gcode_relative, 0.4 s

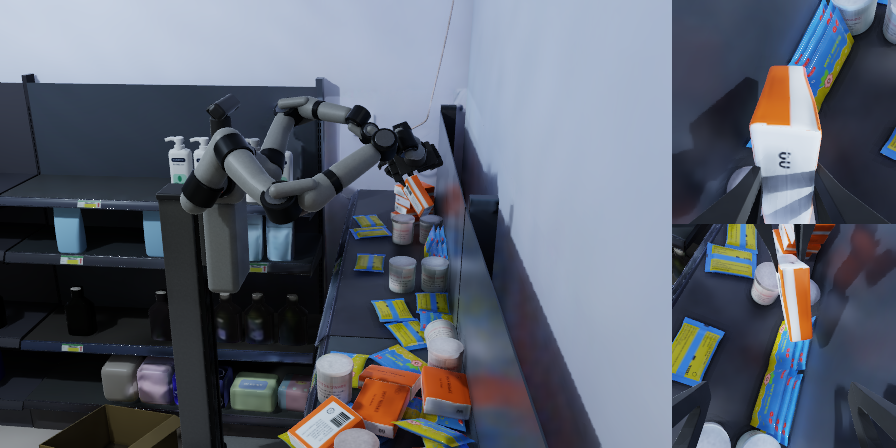R 523 -30 311, 3 75 -66, 92 24 32, 88. L 510 152 234, 53 -41 -74, -83 -45 -35, 29. Camera 473 -1756 788, -9 94 -34, 100 9 0

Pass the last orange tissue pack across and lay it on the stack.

T1 G91 G1 X-1.0 Y-0.2 Z0.1 A0.0 B0.1 C0.0 S89.7
T2 G91 G1 X4.7 Y54.0 Z1.2 A11.1 B-0.3 C10.1 S0.0
